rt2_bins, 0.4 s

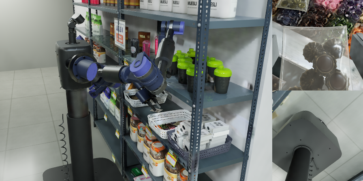R 281 -543 427, -2 2 -100, -70 -72 -1, 90. L 481 -120 118, 40 -65 -64, -86 -51 -2, 55. Camera -294 -1656 876, 35 87 -34, 93 -37 0

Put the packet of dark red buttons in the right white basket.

0 128 128 128 128 128 128 1 139 67 125 110 118 90 217
